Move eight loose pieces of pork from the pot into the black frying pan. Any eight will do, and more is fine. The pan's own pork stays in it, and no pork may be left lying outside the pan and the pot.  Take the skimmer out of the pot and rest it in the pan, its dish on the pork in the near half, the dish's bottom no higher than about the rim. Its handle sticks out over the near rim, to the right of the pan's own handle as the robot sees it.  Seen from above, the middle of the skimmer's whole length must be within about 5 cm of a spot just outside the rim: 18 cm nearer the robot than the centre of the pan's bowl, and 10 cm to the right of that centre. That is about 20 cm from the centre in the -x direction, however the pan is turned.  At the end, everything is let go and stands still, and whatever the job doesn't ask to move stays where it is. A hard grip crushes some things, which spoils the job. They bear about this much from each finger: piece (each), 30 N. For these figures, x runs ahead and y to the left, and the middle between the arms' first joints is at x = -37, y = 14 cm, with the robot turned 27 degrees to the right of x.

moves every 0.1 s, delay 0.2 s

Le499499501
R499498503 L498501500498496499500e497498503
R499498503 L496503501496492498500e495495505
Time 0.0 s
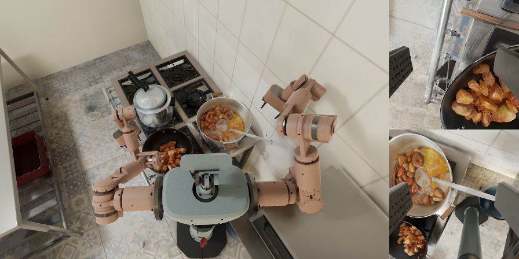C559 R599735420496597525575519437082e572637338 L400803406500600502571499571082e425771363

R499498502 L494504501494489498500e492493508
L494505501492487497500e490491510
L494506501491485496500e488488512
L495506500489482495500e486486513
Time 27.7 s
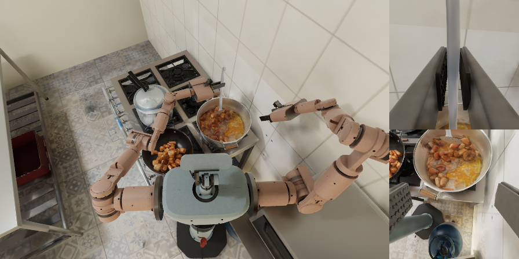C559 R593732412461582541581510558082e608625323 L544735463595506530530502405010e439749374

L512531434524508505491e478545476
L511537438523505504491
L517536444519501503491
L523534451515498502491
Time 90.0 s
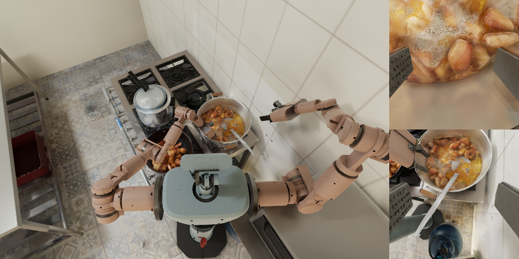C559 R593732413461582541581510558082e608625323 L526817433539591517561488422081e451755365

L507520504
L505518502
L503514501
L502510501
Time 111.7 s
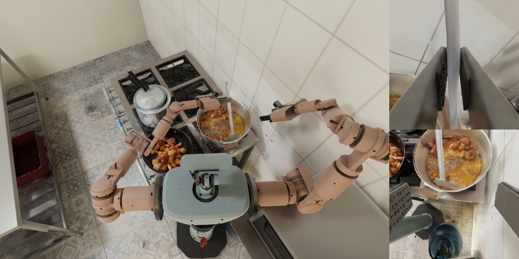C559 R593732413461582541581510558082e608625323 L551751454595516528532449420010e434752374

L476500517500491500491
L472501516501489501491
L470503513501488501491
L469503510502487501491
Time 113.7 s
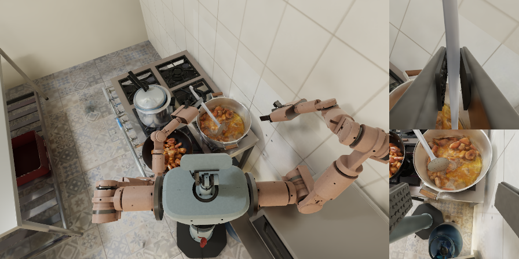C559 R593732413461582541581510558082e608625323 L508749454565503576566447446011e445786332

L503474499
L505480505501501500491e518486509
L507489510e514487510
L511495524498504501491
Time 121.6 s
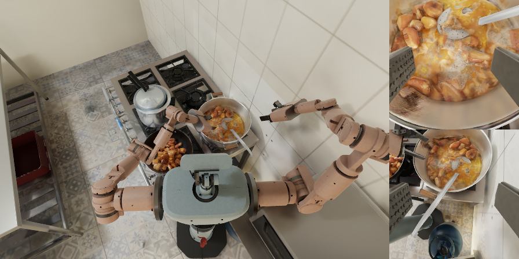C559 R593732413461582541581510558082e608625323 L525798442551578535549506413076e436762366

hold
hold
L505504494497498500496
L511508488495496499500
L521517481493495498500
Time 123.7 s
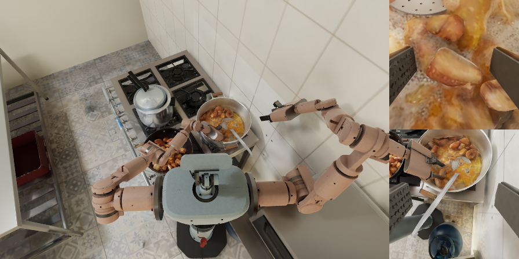C559 R593732413461582541581510558082e608625323 L543830438550581528561489422074e454757361

L500500500500500500495
L500500500500500500492
L500500500500500500492
L500500500500500500492
L500500500500500500492
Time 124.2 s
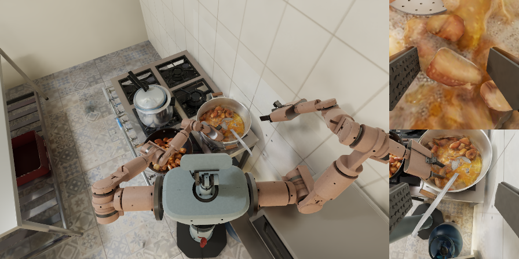C559 R593732413461582541581510558082e608625323 L543830438550581528561489422066e454757361

L500500500500500500492
L500500500500500500492
L500500500500500500492
L500500500500500500492
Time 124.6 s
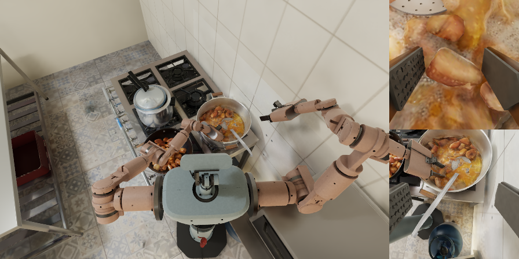C559 R593732413461582541581510558082e608625323 L544830438550581528561489422055e454757361

L500500500500500500492
L500500500500500500492
L500500500500500500492
L500500500500500500492
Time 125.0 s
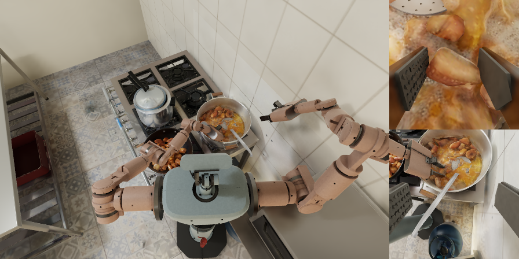C559 R593732413461582541581510558082e608625323 L544830438550581528561489422046e454757361

L500500500500500500495
L500500500500500500495
L500500500500500500506
hold
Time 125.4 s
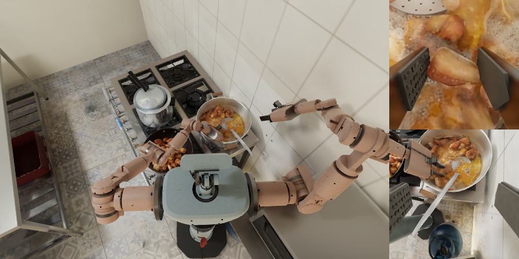C559 R593732413461582541581510558082e608625323 L544830438550581528561489422045e454757361

hold
hold
L499493499
L499486498
L496480498
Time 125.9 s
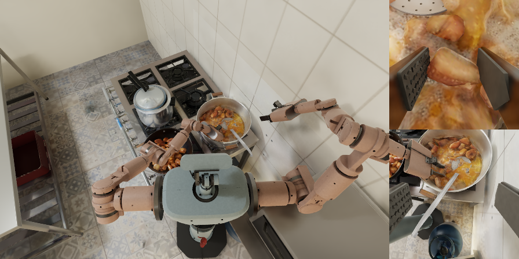C559 R593732413461582541581510558082e608625323 L543829437550582528561489422045e454757361

L494476497
L488470493
L482466489
L470462493504502502500
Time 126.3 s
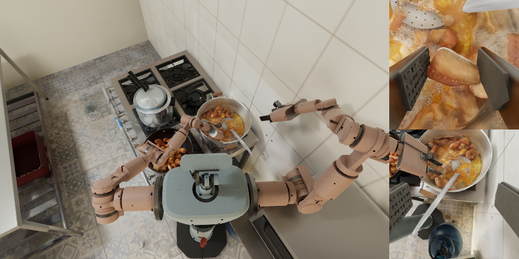C559 R593732413461582541581510558082e608625323 L541817435551581528561490421045e451760361

L460458497507504505500e482512500
L450464502508505507500e481510502
L445470505507505507500
L439486504505502506500
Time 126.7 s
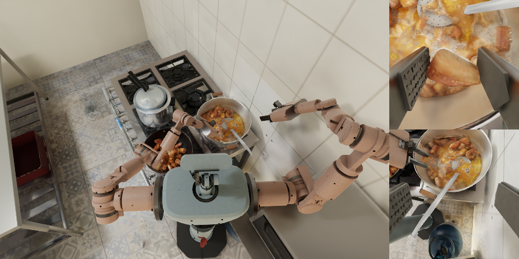C559 R593732413461582541581510558082e608625323 L526801432547582532556499417045e442765362

L435499502503500505500e467518497
L432509499500500505500e468520493
L432514498499499504500
L433518497499499505500
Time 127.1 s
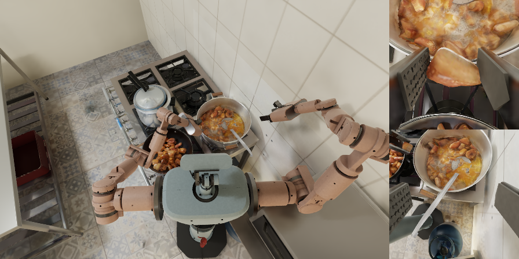C559 R593732413461582541581510558082e608625323 L500798431541585534554508416045e428770362

L434521496498499505500
L445525495497499505500e471514488
L456527494498499505500e480513486
L469531494498498504500
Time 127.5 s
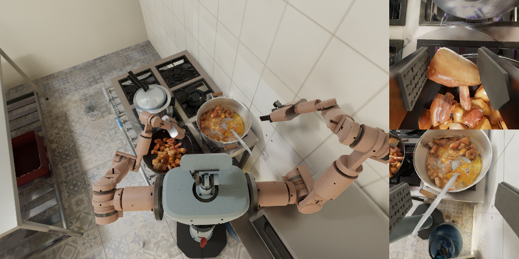C559 R593732413461582541581510558082e608625323 L474806429535588532554509416045e414777358

L475536495497498504500
L482530496498499504500
L488522496498499503500
L495511498
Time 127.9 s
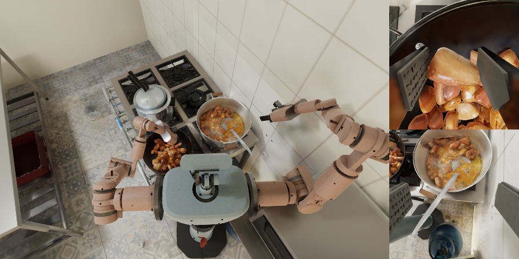C559 R593732413461582541581510558082e608625323 L464819427530591530555509417045e408781352

L498503499
L500500500
hold
hold
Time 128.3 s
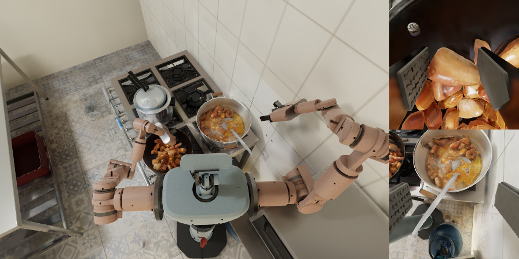C559 R593732413461582541581510558082e608625323 L462821426529591529555509417045e407782351

L499500500501500500518
L499500500500500500518
L500500500500500500506
hold
hold
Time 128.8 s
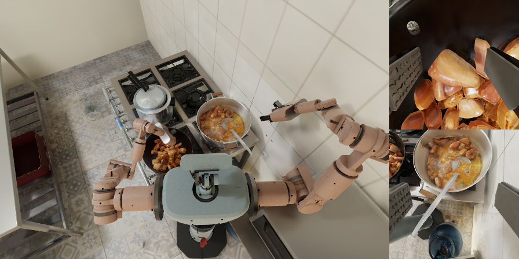C559 R593732413461582541581510558082e608625323 L462822426529591529555509417062e407782351

hold
L503491501
L507483501501500498500
L516468504502501496500
L523457505502502496500
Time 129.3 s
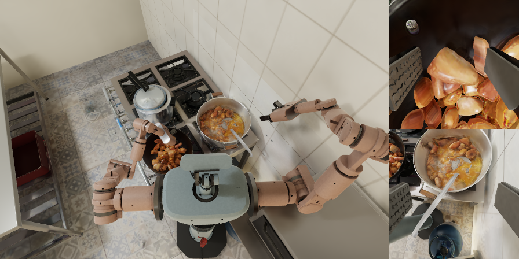C559 R593732413461582541581510558082e608625323 L463819426529591529555510417062e409781353

L536459511503502495514
L546467515504502494514
L558474519503502495505
L566478523502501495500
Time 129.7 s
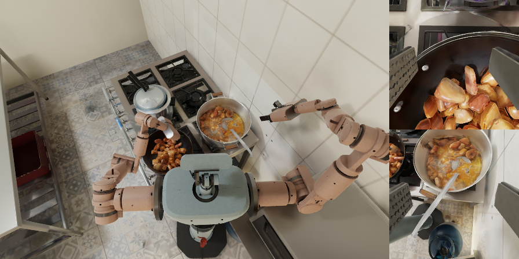C559 R593732413461582541581510558082e608625323 L474805429535588532553509416073e415776358

L570484522502501494500
L571490520502502494500
L566494511502503494500
L561497502502503493500
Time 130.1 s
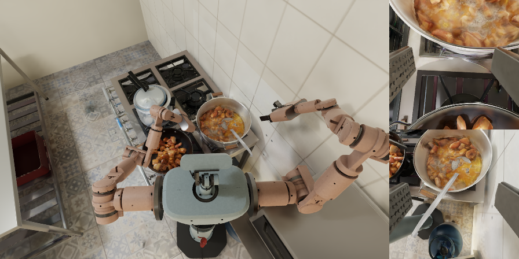C559 R593732413461582541581510558082e608625323 L504797441543583534553507416076e433767364

L544501498501502495500
L528501497500501497500
L513500498e500497502
L504500499e495499503
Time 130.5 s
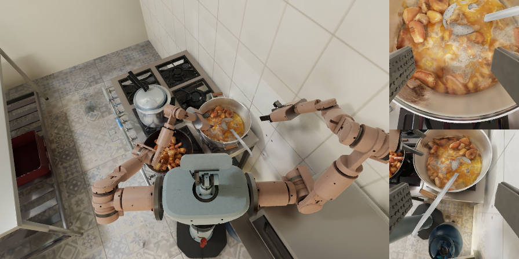C559 R593732413461582541581510558082e608625323 L524796442551579535551505414076e443763364

hold
hold
hold
L507503498500499498495
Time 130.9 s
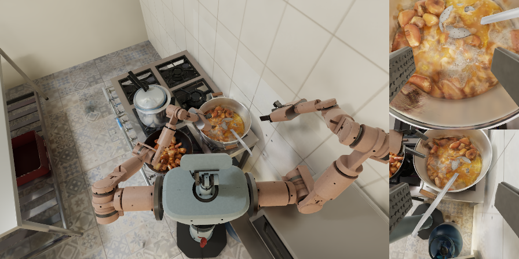C559 R593732413461582541581510558082e608625323 L525797442551579535551505414076e444763363

L513507497500497495495
L522516495499494492492
L532522492499493490492
L534527494499495491494
L532531497498495492500
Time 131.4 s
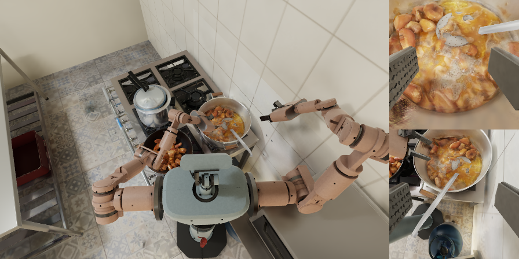C559 R593732413461582541581510558082e608625323 L532800442555574539556501417068e446766360

L526529501498497495500
L520527503
L515523506
L512520506
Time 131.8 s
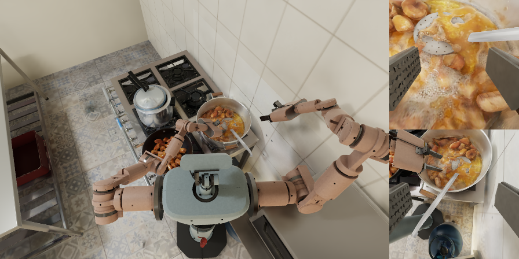C559 R593732413461582541581510558082e608625323 L544815442559570540561494421065e452768354

L509519506e501490509
L507519505e500490510
L503518505
L503517502
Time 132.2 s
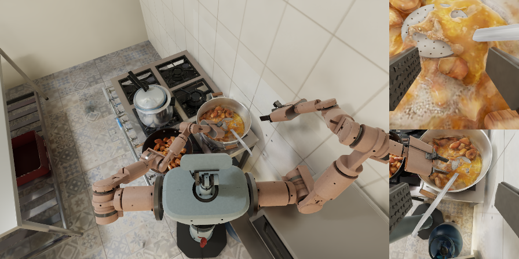C559 R593732413461582541581510558082e608625323 L548824445560569540561493421065e454763357

L503513501
L502509501
L501504501
hold
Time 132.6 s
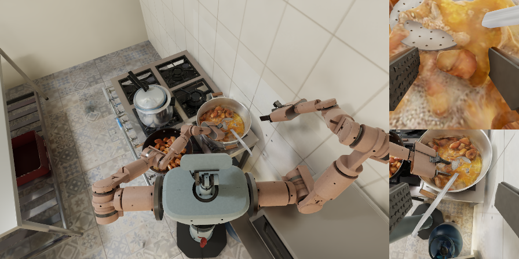C559 R593732413461582541581510558082e608625323 L549829446559570540561493421065e455761358

hold
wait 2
L500500500500499500495
L499500500500499500495
L500500500501500500492
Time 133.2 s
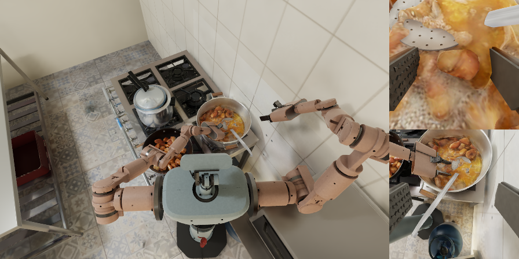C559 R593732413461582541581510558082e608625323 L549830446559570540561493421062e455760359

L500501500500500500492
L500500500500500500492
L500499501500500500492
L500501500500500500492
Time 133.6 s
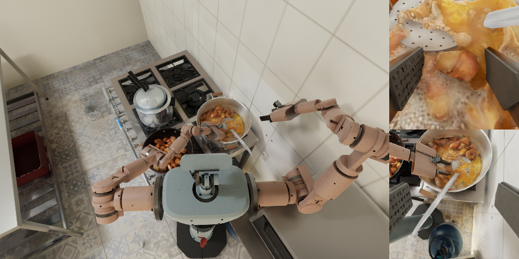C559 R593732413461582541581510558082e608625323 L549830446559569541561494421054e455760359

L500500500500500500492
L499500500500500500492
L500500500500500500492
L500500500500500500492
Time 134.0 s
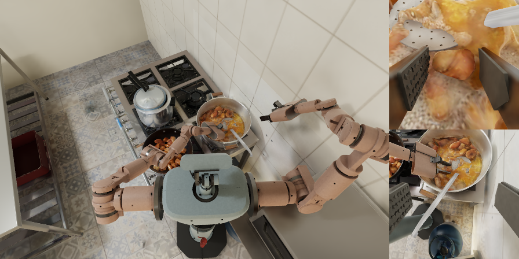C559 R593732413461582541581510558082e608625323 L549830446559569541561494421043e455760359

L500500500500500500492
L500500500500500500492
L500500500500500500492
L500500500500500500495
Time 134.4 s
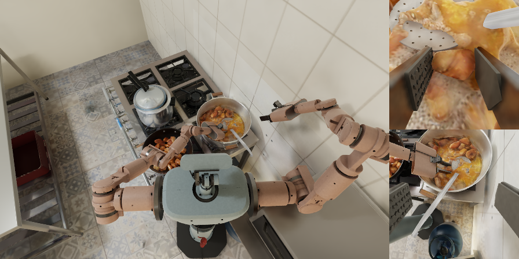C559 R593732413461582541581510558082e608625323 L549830446559569541561494421038e455760359

L500500500500500500495
L500500500500500500506
hold
hold
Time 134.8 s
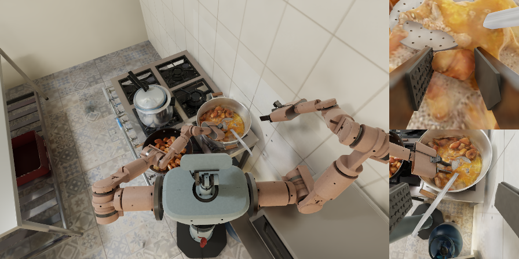C559 R593732413461582541581510558082e608625323 L549830446559569541561494421037e455760359

hold
L499493499
L498486499
L496479497
L494474496
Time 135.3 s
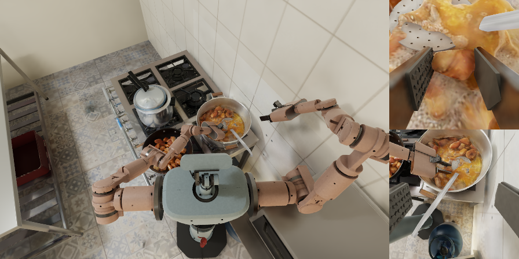C559 R593732413461582541581510558082e608625323 L550826446560569541561493421037e453761359

L487470492
L480466488
L465464490500502505500
L453463494500503510500
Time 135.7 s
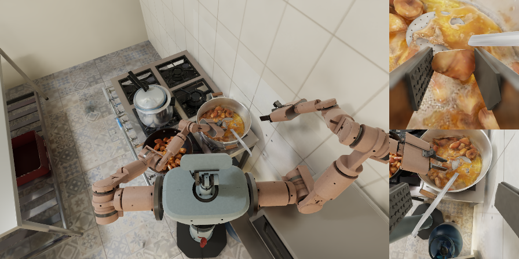C559 R593732413461582541581510558082e608625323 L545813442560569541561493421038e448765359

L444465500500504513500
L439469502500505514500e483488520
L435480502500504512500e479496512
L434490501499502509500
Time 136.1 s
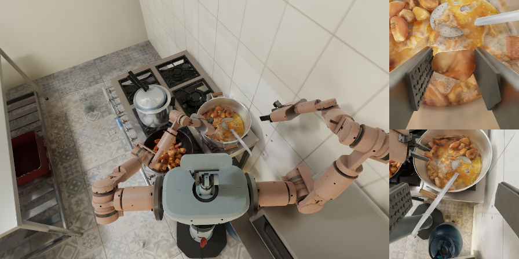C559 R593732413461582541581510558082e608625323 L523800438549580535556502417038e437766363

L431499500499501506500
L429505500500500505500
L428509499500499504500e462517493
L429512498499499503500e463518489
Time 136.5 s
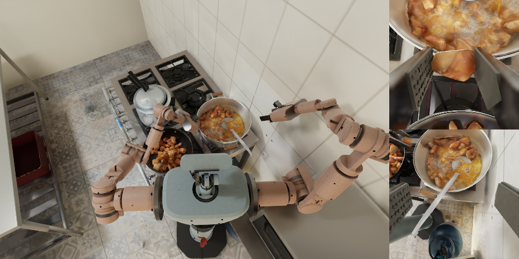C559 R593732413461582541581510558082e608625323 L498797437542584533553507416038e426767366

L431516496498499503500
L431518496499499504500
L439521495499498504500
L448524493498498505500
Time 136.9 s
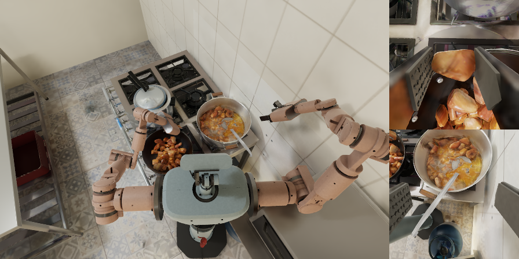C559 R593732413461582541581510558082e608625323 L469802435538587532553508416038e409773361

L461530493498499505500
L470535494497498505500
L480529495497498504500
L488521496e488503493
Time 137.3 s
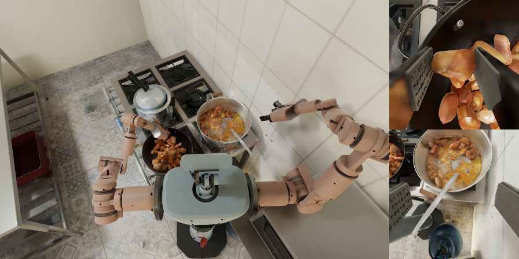C559 R593732413461582541581510558082e608625323 L450813432532590531554510416038e396777355

L494511498e491501496
L497504499
hold
hold
